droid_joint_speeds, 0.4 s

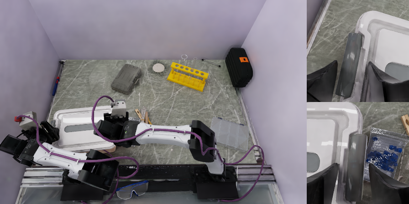R joints 77 116 97 -35 44 57, 202 164 162, 77 27 -58, 19 -96 -20, 50. L joints 74 46 35 -42 51 32, 169 447 162, 86 15 -49, 28 -94 20, 51. Camera -166 9 965, 52 -3 -86, -2 -100 2

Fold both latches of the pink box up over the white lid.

[0.01, 0.03, 0.14, -0.13, 0.02, 0.02, 0.45, 0.01, 0.01, 0.12, -0.11, 0.01, 0.01, 0.45]
